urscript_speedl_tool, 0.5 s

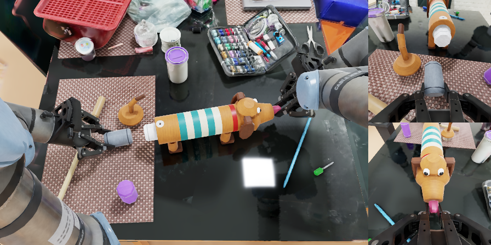R 232 778 457, -57 82 -10, -18 0 98, 20. L -223 825 396, 70 70 13, 19 0 -98, 42. Camera 854, -2 88 48, 100 2 0

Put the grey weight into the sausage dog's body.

speedl(in_tool([0.000, 0.000, 0.000, 0.00, 0.00, 0.00]), a=5) # right
rq_move(255) # right
speedl(in_tool([0.083, 0.040, -0.008, 0.00, 0.00, 0.00]), a=5) # left
rq_move(248) # left
